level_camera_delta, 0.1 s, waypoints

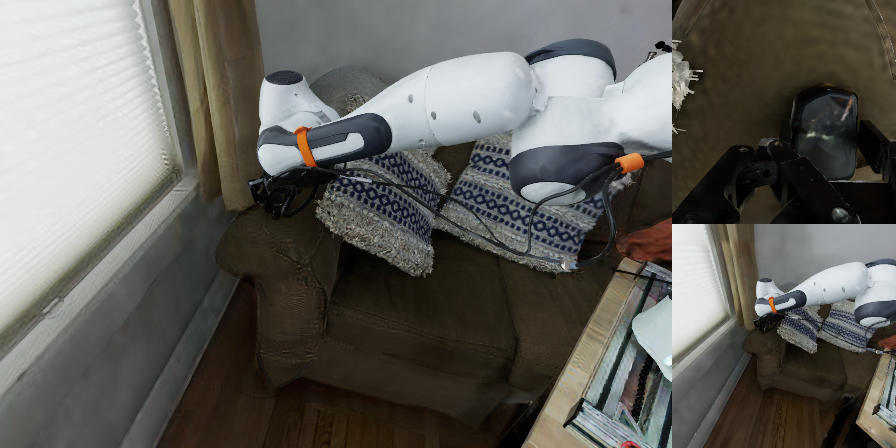R -123 502 734, -11 97 21, -88 0 -47, 51. Camera 932, 4 60 80, 100 -6 0

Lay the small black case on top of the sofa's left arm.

R499506499500501499460
